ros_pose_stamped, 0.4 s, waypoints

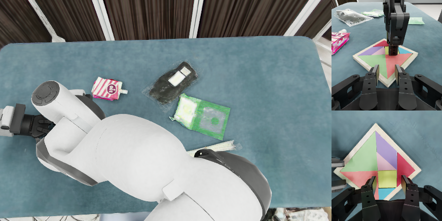R 450 286 28, 0 -1 -100, 17 -99 1, 45. L 453 381 27, 9 -89 -45, -100 -10 0, 29. Camera 241 -13 833, 37 4 -93, 10 -100 0
right_pose: {position: {x: 0.4498, y: 0.2856, z: 0.0282}, orientation: {x: 0.996, y: 0.086, z: 0.001, w: 0.004}}
right_gripper: {position: 0.0451}
left_pose: {position: {x: 0.4533, y: 0.3807, z: 0.0270}, orientation: {x: 0.630, y: -0.571, z: 0.391, w: 0.353}}
left_gripper: {position: 0.0295}

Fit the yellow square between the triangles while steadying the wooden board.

right_pose: {position: {x: 0.4511, y: 0.2875, z: 0.0300}, orientation: {x: 0.996, y: 0.086, z: -0.002, w: 0.002}}
left_pose: {position: {x: 0.4505, y: 0.3824, z: 0.0151}, orientation: {x: 0.635, y: -0.569, z: 0.389, w: 0.349}}
